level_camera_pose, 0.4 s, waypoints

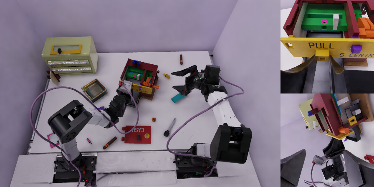R 188 735 518, -60 49 64, 20 86 -47, 75. L -52 843 528, 26 12 96, 96 0 -26, 24. Camera 958, 1 86 51, 100 -1 0
R547684379440549564520586453075 L487711382526512596596500474024

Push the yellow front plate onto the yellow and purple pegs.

L487712382526513596596501474000
